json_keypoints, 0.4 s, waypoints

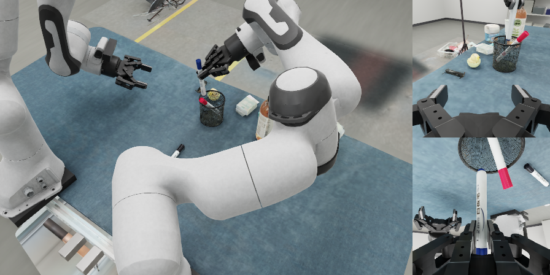R 510 21 201, -61 52 -60, -66 -75 0, 14. L 462 233 106, 52 -78 -34, -83 -56 0, 85. Camera -171 -520 889, 52 40 -75, 61 -79 0
{"right": {"points": [582.4, -42.1, 273.0, 520.8, 33.8, 201.3, 498.4, 8.0, 201.4]}, "left": {"points": [399.5, 327.2, 147.3, 418.7, 204.2, 106.6, 505.8, 262.7, 106.3]}}

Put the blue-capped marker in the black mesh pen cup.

{"right": {"points": [593.6, -47.6, 205.5, 527.7, 23.1, 133.8, 514.3, 7.8, 133.8]}, "left": {"points": [399.4, 327.2, 147.3, 418.6, 204.2, 106.5, 505.8, 262.7, 106.4]}}
